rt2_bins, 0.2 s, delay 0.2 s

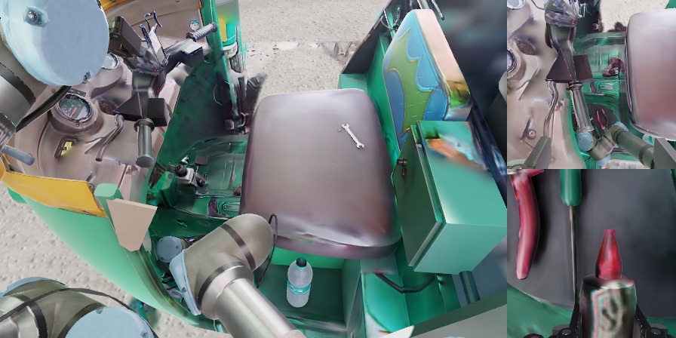R 526 369 -358, 44 8 -89, -51 84 -18, 43. L 372 300 537, 50 1 -87, 0 -100 -1, 87. Camera -122 1 840, 67 10 -74, 9 -99 -5

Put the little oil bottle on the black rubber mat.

0 129 128 127 121 133 126 248 128 128 128 128 128 128 0
